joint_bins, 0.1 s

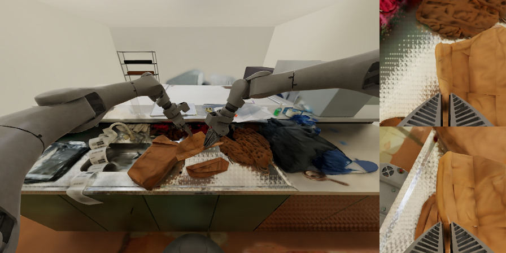R joints 69 -47 -126 -103 43 -13 56, 517 -73 239, 0 38 -92, 92 37 15, 8. L joints -38 33 84 -73 -55 60 -50, 629 16 235, 7 -51 -85, -88 -44 19, 8. Base. Camera 63 24 661, 84 0 -54, -1 -100 0

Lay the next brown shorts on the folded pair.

125 123 125 128 125 129 124 0 131 117 131 140 131 121 126 0 128 128 127
